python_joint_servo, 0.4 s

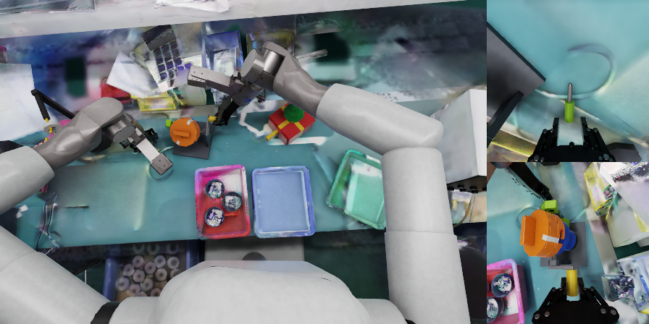R joints 88 5 -110 -55 69 35 44, 479 112 116, -8 52 -85, 97 -15 -17, 18. L joints -97 58 126 -93 12 -9 -58, 425 349 38, 9 9 -99, -69 72 0, 35. Camera 138 3 855, 27 4 -96, 1 -100 -4
right.servo_j([1.533, 0.089, -1.920, -0.963, 1.210, 0.605, 0.760])
right.gripper.move(0.018)
left.servo_j([-1.693, 1.016, 2.200, -1.622, 0.209, -0.151, -1.007])
left.gripper.move(0.035)

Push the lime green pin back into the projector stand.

right.gripper.move(0.000)
left.servo_j([-1.673, 1.004, 2.204, -1.609, 0.218, -0.144, -0.986])
